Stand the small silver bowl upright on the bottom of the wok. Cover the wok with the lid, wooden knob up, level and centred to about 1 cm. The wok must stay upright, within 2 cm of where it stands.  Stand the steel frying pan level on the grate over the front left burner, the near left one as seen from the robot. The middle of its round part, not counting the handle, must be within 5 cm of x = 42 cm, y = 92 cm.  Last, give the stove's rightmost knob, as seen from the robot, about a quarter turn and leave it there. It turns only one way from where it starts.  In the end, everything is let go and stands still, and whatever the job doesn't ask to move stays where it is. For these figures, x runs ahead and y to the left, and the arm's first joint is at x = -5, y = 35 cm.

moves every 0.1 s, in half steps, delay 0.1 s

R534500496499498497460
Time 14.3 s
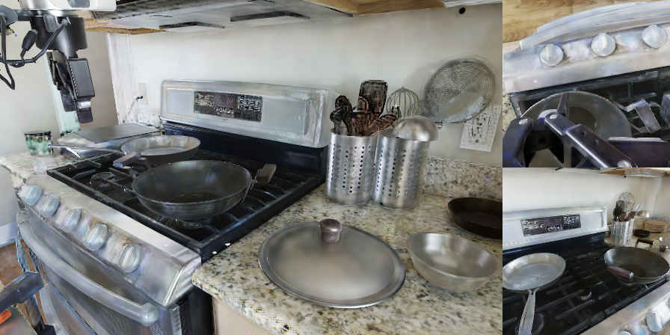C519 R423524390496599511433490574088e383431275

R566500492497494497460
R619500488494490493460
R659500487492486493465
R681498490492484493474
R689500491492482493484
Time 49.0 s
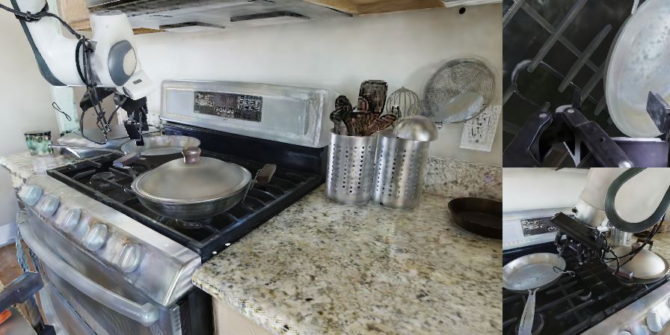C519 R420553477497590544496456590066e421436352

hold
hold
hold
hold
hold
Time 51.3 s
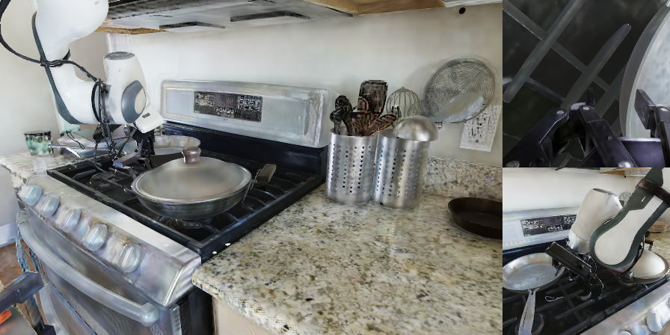C519 R421574485498589545497455589044e421450367

R502502505
R501504503
hold
hold
hold
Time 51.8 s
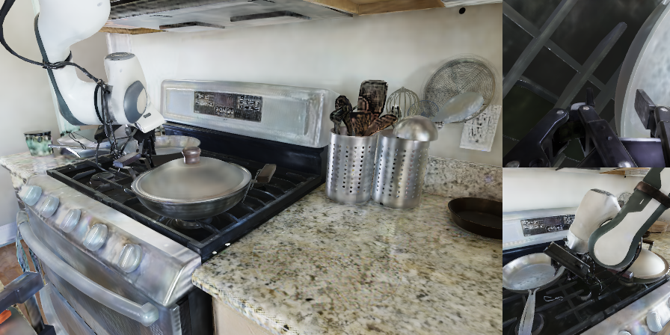C519 R421575487498589546496454589044e421451368

R500500496
R500498496
R500498496
hold
hold
hold
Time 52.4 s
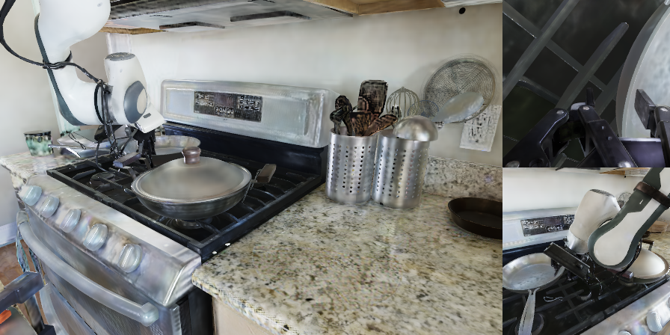C519 R421575487498589545496455589044e421450367

R502472486
R501448472
R502414458
R504388441
R506386438
R505396439
R501432449
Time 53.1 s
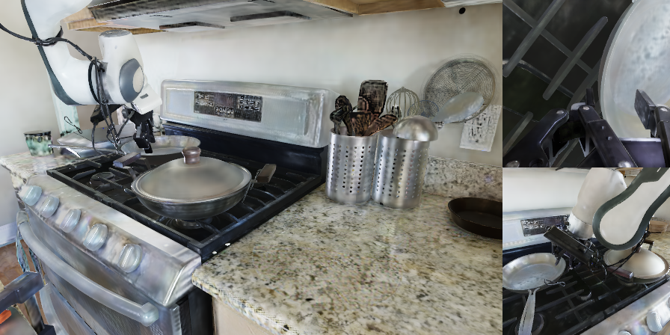C519 R422560484499589546496454589044e420443360

R497466460
R493492469
R492504477
R493504484
R497498490
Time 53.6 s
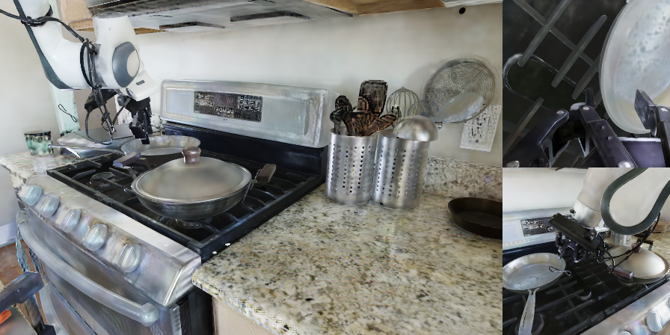C519 R422554479499590544497456590044e420437354

R500494496
R501492498
R500494500
hold
hold
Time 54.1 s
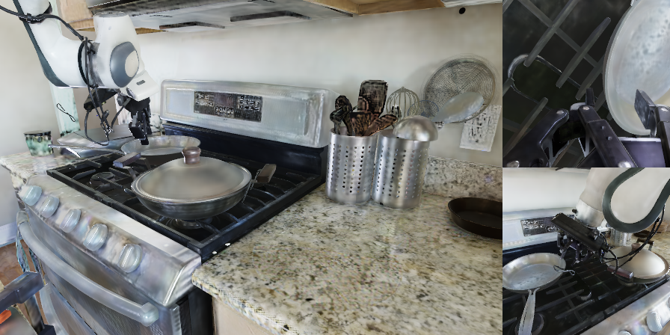C519 R422554478498590544496456590044e420436353

hold
R500502504
hold
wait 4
R498532516
R497562529
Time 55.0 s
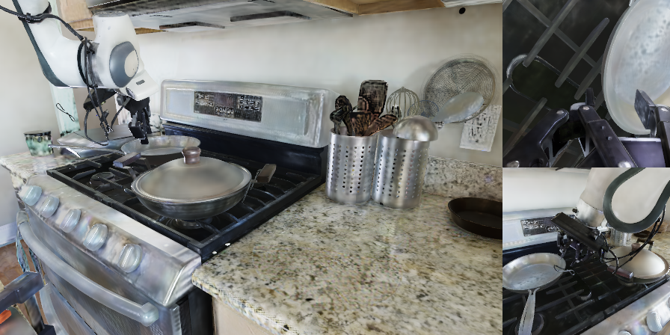C519 R422554478498589545496455589044e420437354

R495590543
R496604557
R497596559
R500580558
R502564553
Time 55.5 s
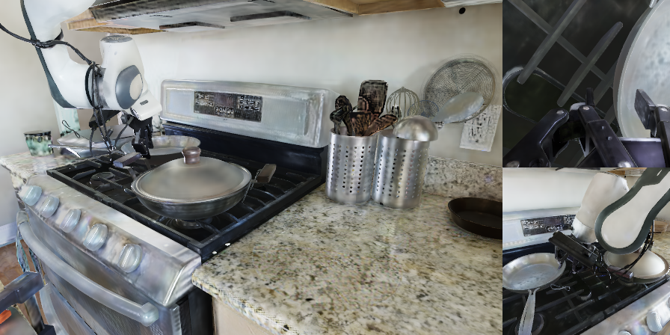C519 R421567482497589545497455589044e421444362

R502552548
R504534538
R503522529
R502512522
R502506516
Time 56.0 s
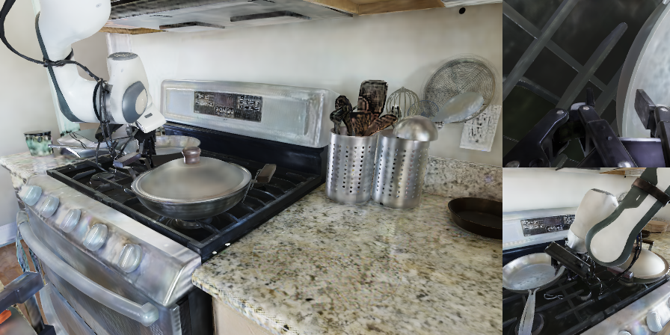C519 R421575487496589545497455589044e422451368

R503504514
R504504512
R503506510
R500506506
R499504502
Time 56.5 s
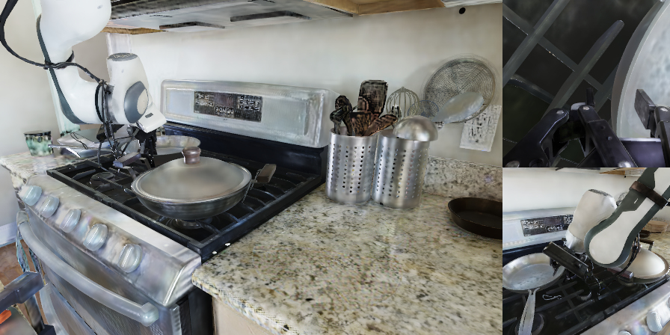C519 R421575488498589545496455589044e421452369

hold
hold
hold
hold
hold
R500500494500500500460
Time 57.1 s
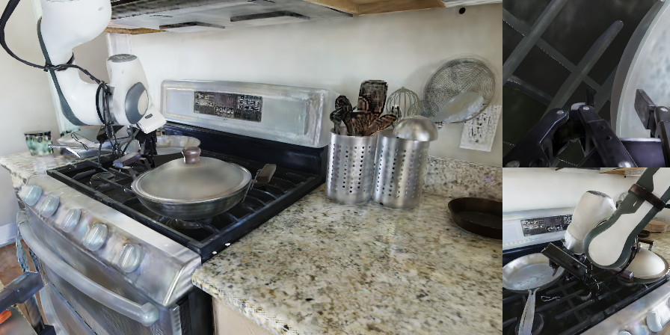C519 R421576489498589545496455589044e421452370

R501502492500500500460
R500504489500500500460
R501504487500500500468
R501504487500500500478
R500502489500500500487
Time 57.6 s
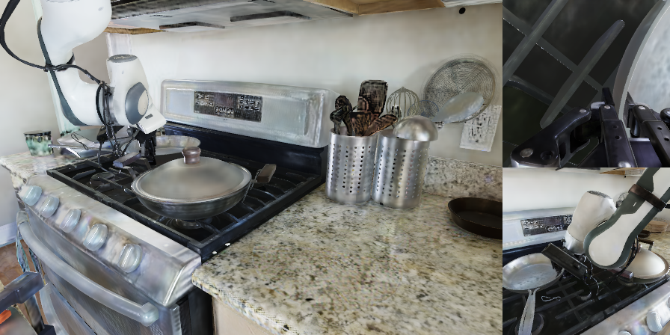C519 R421576489498589545496455589009e421452370

R497488486500496500495
R494474483500494500495
R479456468500486500500
R462436454499478502496
R434436430502470501496
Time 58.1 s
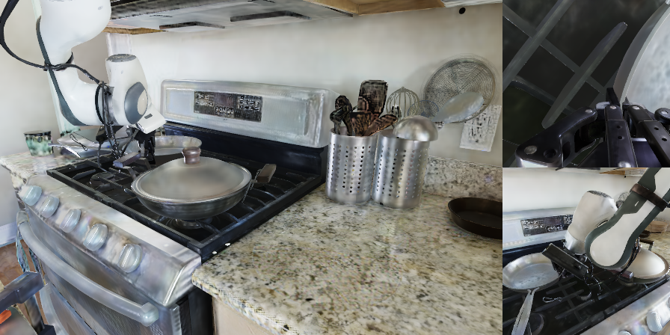C519 R420576487497589545494455589005e421451369

R412436413502464501496
R397440402504462500496
R393444398507462499496
R397454402510464497496
R406464408512464498496
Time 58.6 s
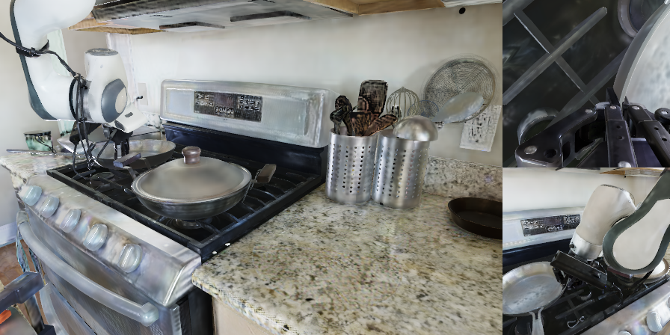C519 R403574472487591540478458588004e422444362

R433482432512474498496
R457496452510482497496
R480502475510490497496
R490506487508492497496
R495506491506494496496
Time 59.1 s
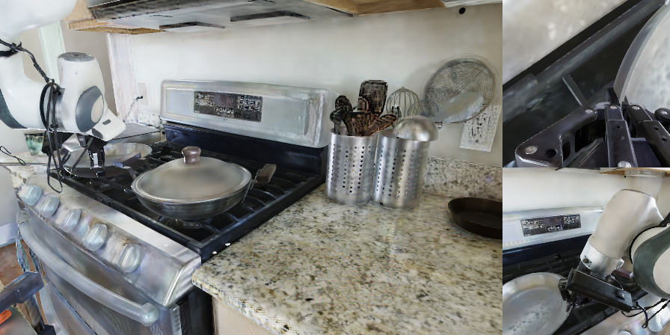C519 R392576461482590540469456584004e421441359

R495504491504494495496
R495504491503494497496
R495504491503494497496
R495504491503494497496
R495504491503494497496
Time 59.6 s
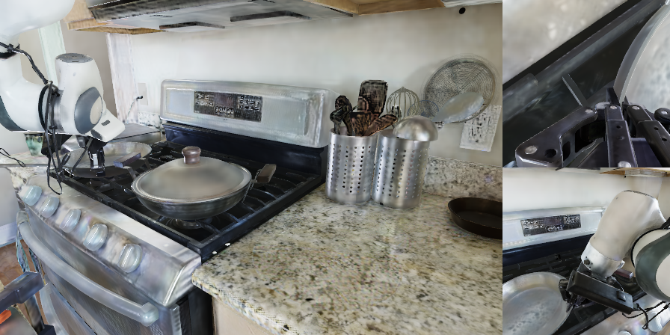C519 R392576461483589542468455583004e420441359

R495504491
R495504491
R497504492
R499504493
R498504495
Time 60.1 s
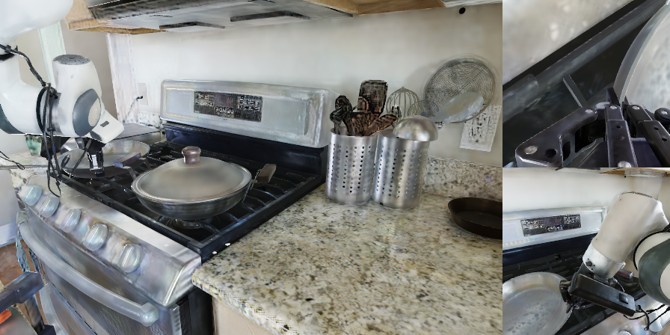C519 R391576461482588543466453582004e420441359

R498504495
R500504496
R500504496
R500504496
R500504496
R500504496
R500504496
R500504496
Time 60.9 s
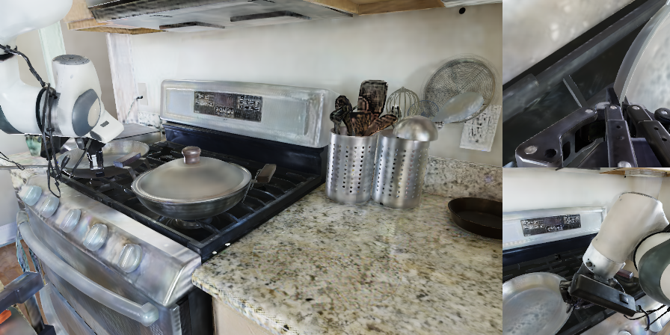C519 R391576461483588543465453581004e419441359

R500504496497500501532
R500504496497500501532
R500504496497502501530
R501498503499504502521
R503492510499504502512
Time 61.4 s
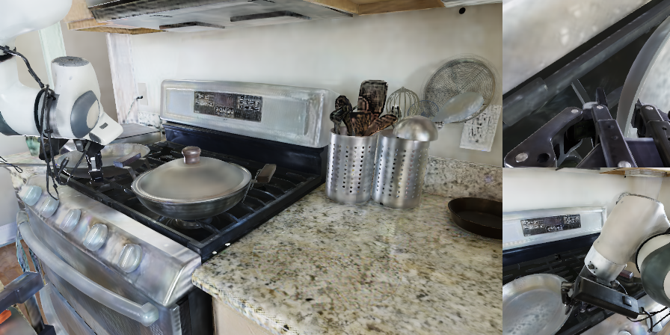C519 R391577459482589542464455582029e419441359

R503488514
R503488514
R503488514
R502492512
R501494507
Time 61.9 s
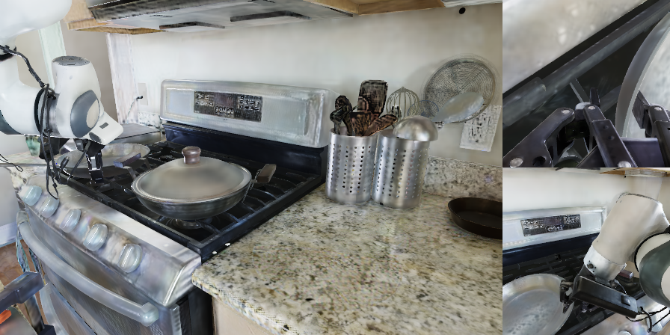C519 R391577460483589542465455582037e419441360

hold
hold
hold
hold
hold
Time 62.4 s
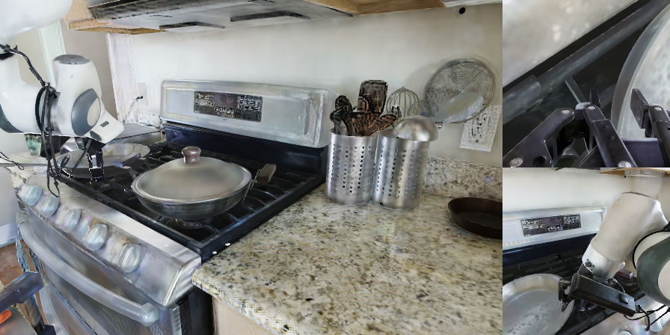C519 R391576461483589542466455582037e420441359

R507474483496496498500
R511446468493490495500
R525424428489482491500
R541412389484476487500
R554438347483472484500
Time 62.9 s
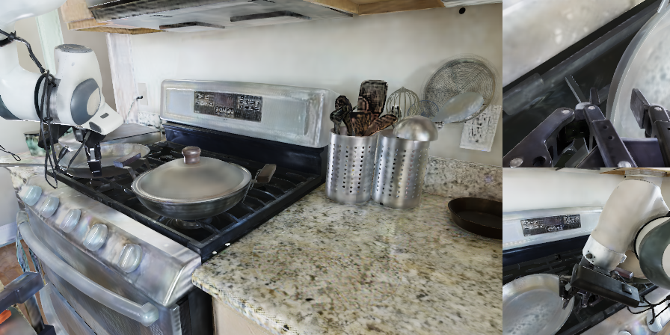C519 R391570457480591537463458583037e422437353

R560468321482472482500
R563496308482472480500
R565512304483472478500
R579516312482470475500
R596516317481468473500e266478390
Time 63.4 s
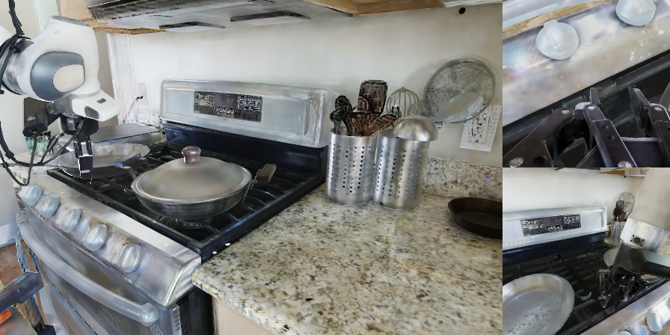C519 R398564429477595523450469581037e418426332

R617514323482468471500e280494400
R635504339485468468500
R645494367489468469500
R645492382489468474500
R644494396489470480500
